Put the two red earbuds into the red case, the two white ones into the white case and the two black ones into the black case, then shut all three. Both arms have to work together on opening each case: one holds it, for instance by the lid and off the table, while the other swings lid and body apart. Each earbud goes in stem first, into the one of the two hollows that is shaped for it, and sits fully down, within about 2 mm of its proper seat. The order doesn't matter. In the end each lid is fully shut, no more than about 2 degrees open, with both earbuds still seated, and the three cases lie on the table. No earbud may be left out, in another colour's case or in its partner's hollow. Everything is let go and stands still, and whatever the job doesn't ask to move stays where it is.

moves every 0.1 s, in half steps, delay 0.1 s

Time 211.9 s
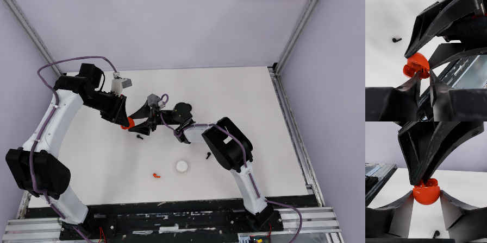C559 R443683356404481480480498598049 L449674354557580518574460445016

R499504496 L505506504508508496490
R499504496 L503504503508506496490
R501502498 L500502500508504496490
R501500498 L498500499508504496490
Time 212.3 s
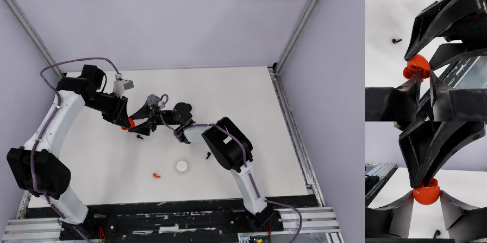C559 R443684355404482480479499598049 L450676353557580517572461443016

R501496498 L498496499508504496490
R500492500 L497492501508504496490
R500492500 L500492500507504498490
R500492500 L500492500505504498490
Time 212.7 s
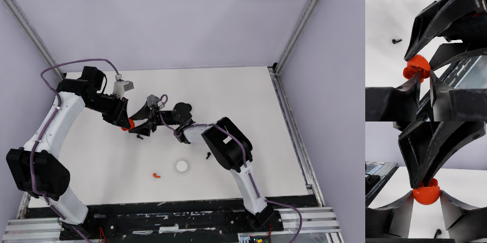C559 R443685355404482479479500598049 L450677353557580518572461442016

R500492500 L500492500505504498490
R500492500 L499492502505504498490
R500494500 L500492500
R500494500 L502494501
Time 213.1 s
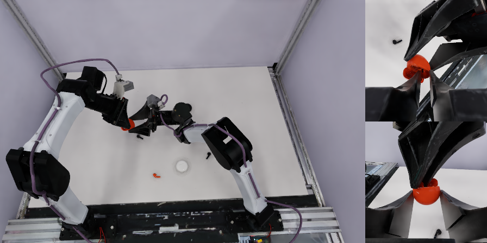C559 R443685355404482479479499598049 L450677353558580518571462441016

R500494500 L503494499
R500496500 L502496501
hold
hold
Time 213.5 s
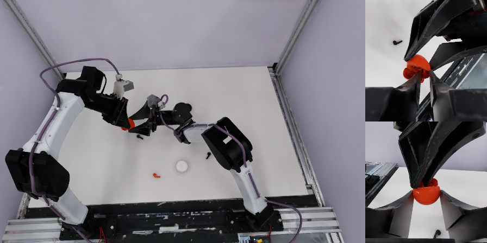C559 R443684355404482479479498598049 L450676353558579518570463440016

hold
L502498501501498498514
L502498501499498497508
L502498501499498497507
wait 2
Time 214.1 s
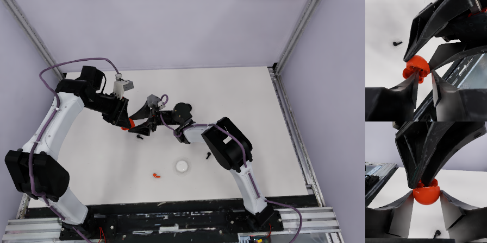C559 R443684355404482479479498598049 L450676353559579519570463439024

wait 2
L495496496
L491492495
L484482492
L478472490
R503500503 L467456486
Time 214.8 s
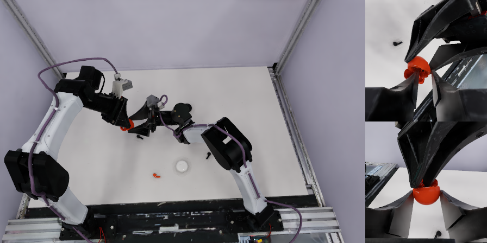C559 R443684355404482479479498598049 L449675353559578519570461440024

R505500504 L462440482
R504500520 L467446474508514501508
R503500535498504499490 L475462464513526498508
R501500564 L508502433523544495507
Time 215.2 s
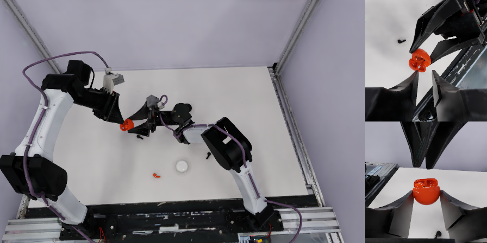C559 R443684355404481479479498598049 L444668353560577522570463439028

R499500589498506499490 L536526409535558491500
R499512595497506497490 L562556395538560488500
R500544585489504490490 L578566409545558486500
R499564552484500486490 L589578432548554485500
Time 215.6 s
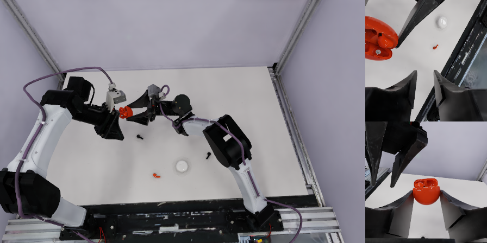C559 R443676365404477482484491598049 L447674338567572515554466423031

R495562528484498486490 L589588446546548484500
R494554513487496489490 L585594456546544484500
R494546511488496492490 L586594460546540482500
R495544509490496492490 L584596466550542479500
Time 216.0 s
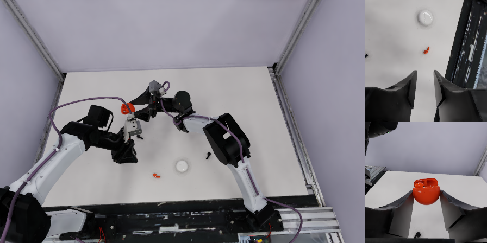C559 R443678369404479484485494599049 L458691322575566508531476408031

R495544509490496492490 L582596471551544475500
R497540509490496492490 L567580491549542475500
R498528506494496494490 L551564505549540475500
R501510504 L536546519538528481500
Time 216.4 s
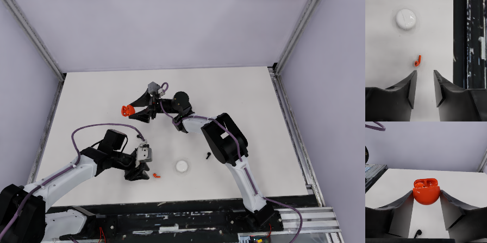C559 R442684370403481483483498599049 L466708313582558502510489401031

R503496503 L525538519528518486500
R503492503 L519520513520512492500
R504494501 L514510507512508496500
R502494501 L509504503509508499500
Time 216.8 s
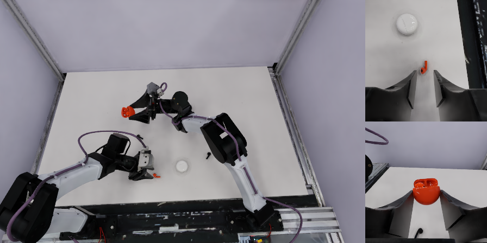C559 R442685370403482482482499598049 L468714315585552503503501400031

R502494501 L507506498504506499500
R502494501 L506508494502506501500
R500494500 L506508494
R500494500 L505510493
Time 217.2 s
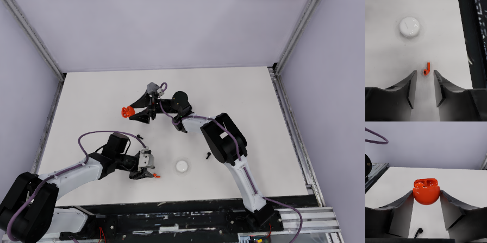C559 R442685370403482482482499598049 L469714316586551503502504400031

R500494500 L502508494
R500494500 L499504497
R500494500
R500494500
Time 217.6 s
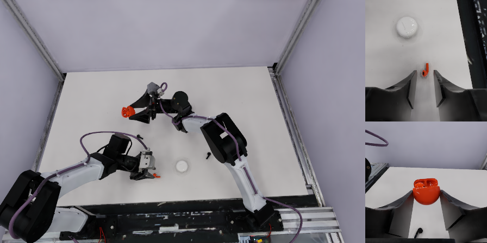C559 R442685370403482482482499598049 L469715315586551502500504400031

R500494500
R500494500
R500496500
R502496501
R502496501
R502496501
R500496500
R500496500
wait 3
L500514500
L500524500499498502500
L499528502
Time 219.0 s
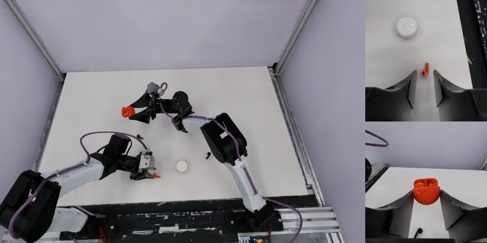C559 R442684370403482482482499598049 L469715315586551501500503400031

L502528505
L505522510
L504520512507498498500
L504520512505498498500
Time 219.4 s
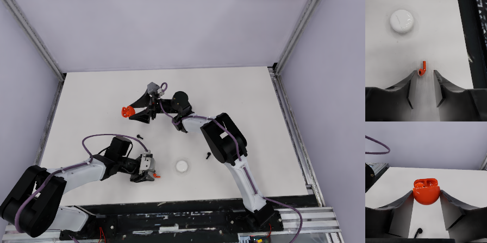C559 R442684370403482482482499598049 L469719314585552500500501400031

L504516512505498498500
L506514515505498498500
L504512512505498498500
L504510512
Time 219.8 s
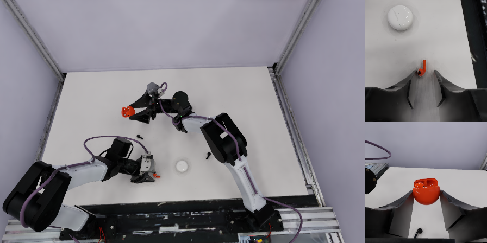C559 R442684370403482482482499598049 L469722314585552501499502400031

L503506510
L503502510
L503502510
L503502510
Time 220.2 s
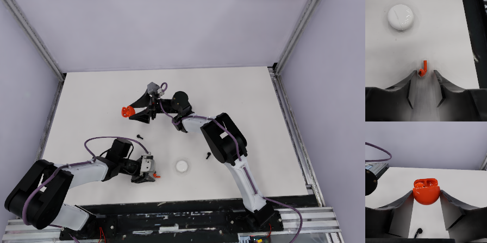C559 R442684370403482482482499598049 L469723314586552501499503400031

L502502507
L502502507
L501502504
hold
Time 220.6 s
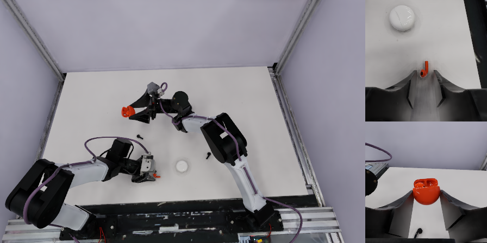C559 R442684370403482482482499598049 L469723315586551502500504400031

hold
hold
hold
L498502499499498502469
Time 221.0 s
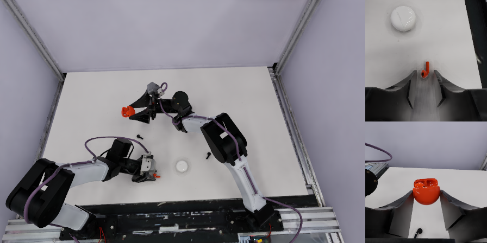C559 R442684370403482482482499598049 L470723315586551502500504400031

L498502499499498502469
L497502501501498503480
L497500501501500503487
L497502501501500503487
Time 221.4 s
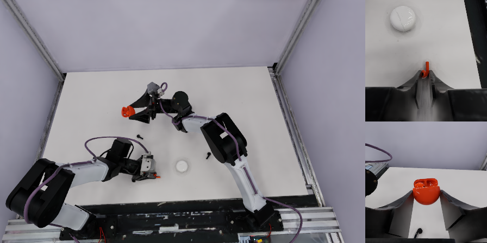C559 R442684370403482482482499598049 L470723315586550502500503400014

L497502501501500503487
L497484501
L497468501
L497440501
L502414505
R496516494501498498490 L502410511496492505490
R494532487503494497490 L497424509486484510490
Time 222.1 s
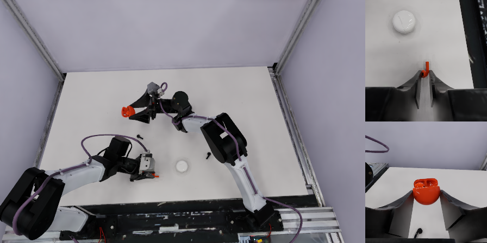C559 R442684370403482482482499598049 L469716315586552503501504400014

R487556476506490494490 L467432510466468520490
R484582467510488491490 L440430513451456525490
R476604454510484489490 L412418522446450528490
R469624438509482486490 L391412528444446527490
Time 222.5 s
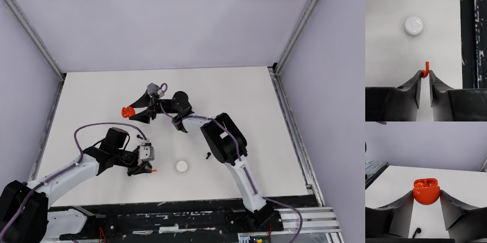C559 R442685369404483480481494598049 L467705318581558508514493401014

R461638423505480485490 L377420519442450526490
R461642417503480484490 L375430507438454525490
R463636411504480482490 L372444502435458522490
R466630410506480483490 L372450502434462519490
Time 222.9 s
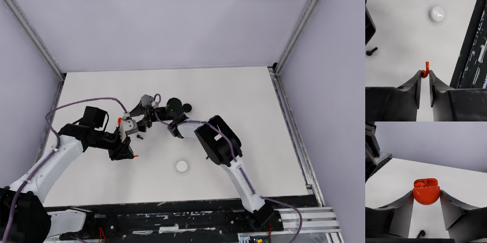C559 R437694361405487472474489596049 L451691329570569516543476413014

R465614405506476483490 L373452505435462518490
R465604401507474481490 L378452509435462516490
R474584415503474478490 L398466507433460515490
R486564432502476477490 L416480505430458512490
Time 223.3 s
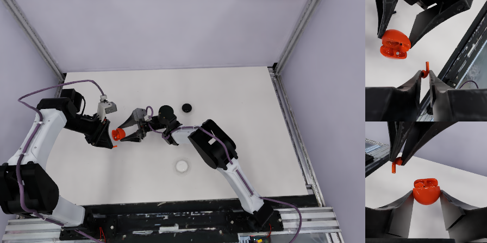C559 R431699350407491463465481592049 L432685338561579511564460434014

R499554455498482480490 L451496494435462509490
R504540470496486486490 L479504488442466508490
R504526476497490490490 L500512487460478505490
R503518478496492492490 L511516498476486502490
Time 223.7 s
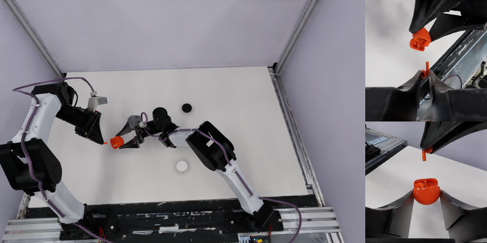C559 R429705346409497458459482589049 L424687342555583499576449459014

R503516478498492495490 L514520507487492500490
R503514480498492495490 L517526512492496499490
R503512480498494495490 L514522507
R501510484497494497490 L510514501
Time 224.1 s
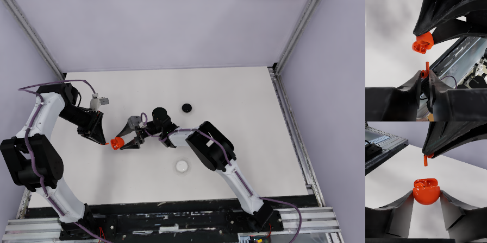C559 R430706345410498456457483589049 L425690344555584496578448466014

R501508485 L505506498
R501506490 L503500497
R502506494 L504500495
R503504499 L504500495
